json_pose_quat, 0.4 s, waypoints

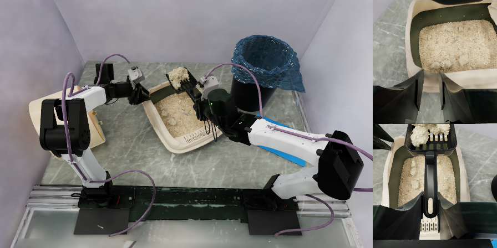R 306 -30 194, 82 43 -36, 46 -89 -1, 22. L 404 178 134, 39 -85 -35, -92 -40 -6, 26. Camera -196 20 848, 54 -1 -84, 1 -100 2
{"right": {"position": [0.306, -0.030, 0.194], "rotation": [0.138, -0.803, -0.193, -0.547], "gripper": 0.022}, "left": {"position": [0.404, 0.178, 0.134], "rotation": [0.290, 0.678, -0.466, 0.490], "gripper": 0.026}}

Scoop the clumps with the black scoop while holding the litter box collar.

{"right": {"position": [0.305, -0.031, 0.189], "rotation": [0.135, -0.806, -0.200, -0.541], "gripper": 0.000}, "left": {"position": [0.392, 0.182, 0.111], "rotation": [0.296, 0.708, -0.450, 0.456]}}
